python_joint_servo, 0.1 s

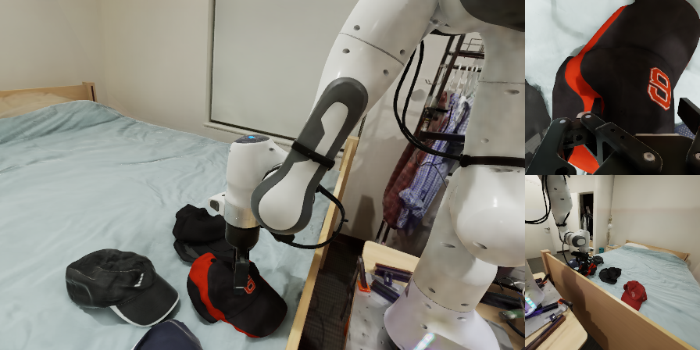R joints -5 9 16 -153 2 161 -20, 406 95 91, -2 5 -100, -52 86 5, 87. Camera 200 516 589, 35 -84 -43, -90 -43 10
arm.servo_j([-0.082, 0.156, 0.282, -2.665, 0.030, 2.804, -0.355])
arm.gripper.move(0.087)

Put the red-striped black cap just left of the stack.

arm.servo_j([-0.096, 0.051, 0.302, -2.667, 0.094, 2.702, -0.400])
arm.gripper.move(0.088)
